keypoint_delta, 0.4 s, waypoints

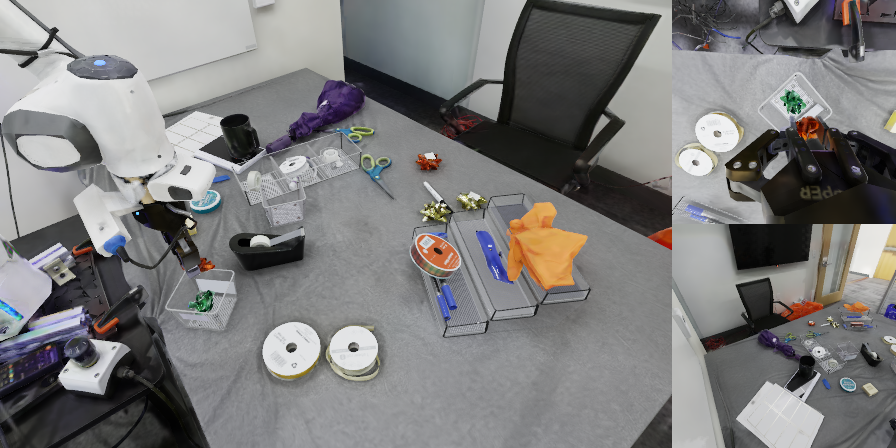R -293 496 458, -3 100 0, -60 -2 80, 31. Camera 633, -5 67 74, 100 7 0

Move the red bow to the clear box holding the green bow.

R497497491511500498506502505
